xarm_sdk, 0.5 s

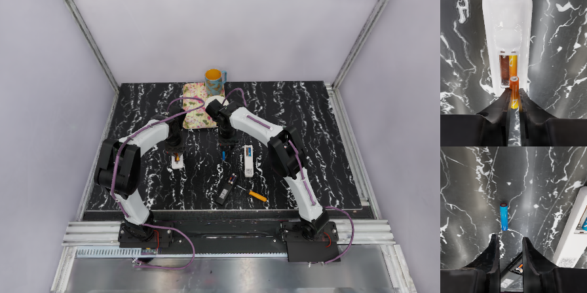R 339 0 62, 19 1 -98, 1 -100 0, 25. L 315 210 58, 25 6 -97, 12 -99 -3, 9. Camera -176 14 958, 50 1 -86, 0 -100 -1
right.set_servo_cartesian([338.8, 0.4, 61.5, -179.8, -10.9, 0.6])
right.set_gripper_position(214)
left.set_servo_cartesian([314.8, 209.8, 58.3, -178.4, -15.0, 6.3])
left.set_gripper_position(76)

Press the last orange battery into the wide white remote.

right.set_servo_cartesian([337.5, 11.9, 54.5, -179.9, -12.4, 0.4])
right.set_gripper_position(220)
left.set_servo_cartesian([321.1, 224.1, 63.4, -180.2, -17.5, 7.0])
left.set_gripper_position(0)
